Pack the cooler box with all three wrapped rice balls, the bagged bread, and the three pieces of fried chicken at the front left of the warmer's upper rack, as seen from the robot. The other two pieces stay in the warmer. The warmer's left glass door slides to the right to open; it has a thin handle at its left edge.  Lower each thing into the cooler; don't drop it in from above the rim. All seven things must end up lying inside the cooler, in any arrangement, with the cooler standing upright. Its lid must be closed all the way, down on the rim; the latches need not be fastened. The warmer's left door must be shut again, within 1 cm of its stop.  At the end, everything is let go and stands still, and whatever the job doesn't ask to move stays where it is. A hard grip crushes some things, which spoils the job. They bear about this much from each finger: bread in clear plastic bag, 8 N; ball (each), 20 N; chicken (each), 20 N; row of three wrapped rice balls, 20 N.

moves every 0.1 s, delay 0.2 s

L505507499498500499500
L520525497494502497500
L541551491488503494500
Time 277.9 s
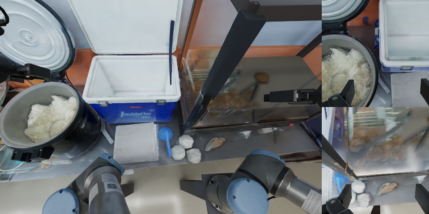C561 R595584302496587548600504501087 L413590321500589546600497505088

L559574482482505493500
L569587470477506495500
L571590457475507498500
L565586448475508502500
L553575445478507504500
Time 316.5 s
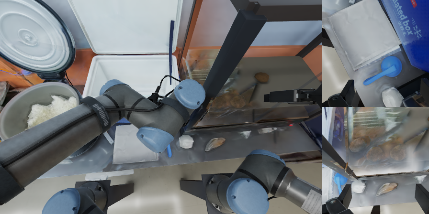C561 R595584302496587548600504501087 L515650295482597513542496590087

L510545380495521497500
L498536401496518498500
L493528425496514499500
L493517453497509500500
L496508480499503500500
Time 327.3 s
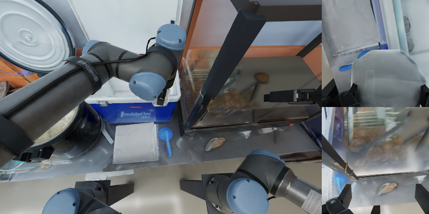C561 R595584302496587548600504501087 L506625342492599511505489599072

L470469533505489501490
L486486514502495501490
L496496503
hold
hold
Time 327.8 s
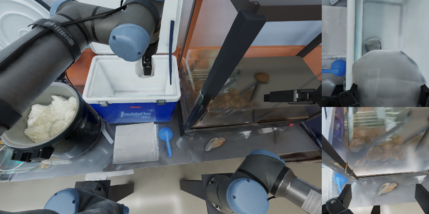C561 R595584302496587548600504501087 L493612357488598517489482598072

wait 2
L498508504499499500490
L494530514495496502490
L486563527491491504490
L477597535486486507490
L468623535484482509490
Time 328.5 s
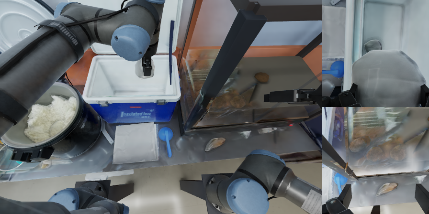C561 R595584302496587548600504501087 L492621361485598511485487598072

L460642528481481511490
L472595515488487508490
L469598506487488508490
L466606498487487509490
L469596497488489508490
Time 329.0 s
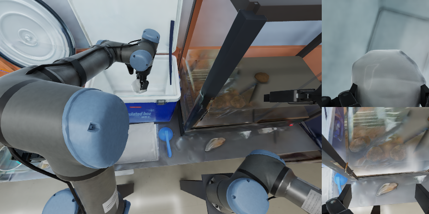C561 R595584302496587548600504501087 L479669372473595485463504593072

L471586489489490508490
L472580484490490507490
L468595478488489508490
L479559483493493505490
L491527491496497503490
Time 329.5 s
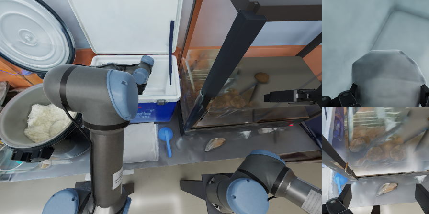C561 R595584302496587548600504501087 L464715366466586461445515582072

L497507498
hold
hold
hold
L500500500500500500516
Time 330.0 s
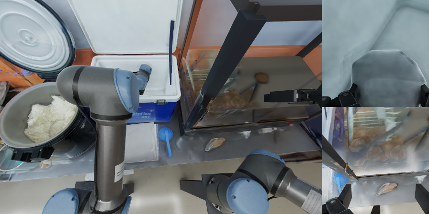C561 R595584302496587548600504501087 L461721364464583457443517580072

L500500500500500500516
L500500500500500500516
L500500500500500500505
hold
hold
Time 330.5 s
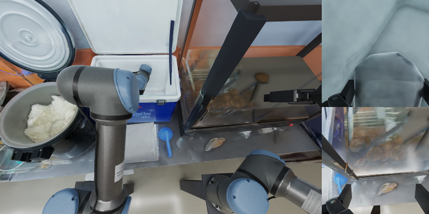C561 R595584302496587548600504501087 L461721364464583457443517580087

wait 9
R496509499499500500500
R485532496497498500500
R473562492494497500500
R465584489492495499500
R465589488493496498500
R470580489495496497500
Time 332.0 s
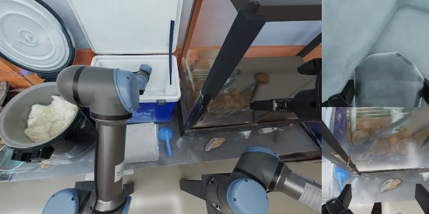C561 R587602299494590543600504504087 L461721364464583457443517580087

R480555493497498498500
R492526497
R498506499
hold
hold
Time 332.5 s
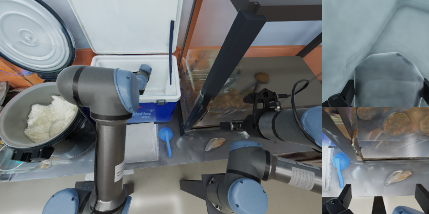C561 R579624297495592538600502507087 L461721364464583457443517580087

hold
hold
R493504509504500499500
R473513527512500498500
R451521540520500500500
R450518534520500502500
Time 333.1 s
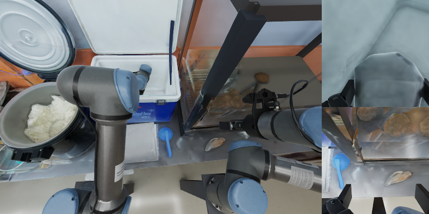C561 R576626300496591542600500507087 L461721364464583457443517580087

R470509517511500502500
R491502504503500500500
hold
hold
hold
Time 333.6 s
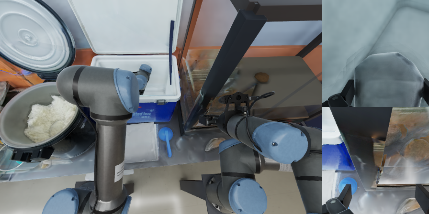C561 R564630309496582557600500507087 L461721364464583457443517580087

hold
R500503501500500500478
R499505503500500500478
R499507504500500500460
R499507504500500500475
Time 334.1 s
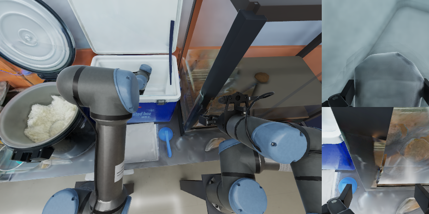C561 R563631309495582557600500507069 L461721364464583457443517580087

R499507504500500500463
R499507504500500500480
R499507504500500500480
R499507504500499500494
R500509505500499499495
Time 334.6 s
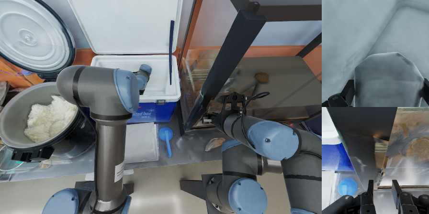C561 R563633311495582557600501507028 L461721364464583457443517580087

R500511507
R500511507
R500510506
R500507504500500500491
R500506504500500500491
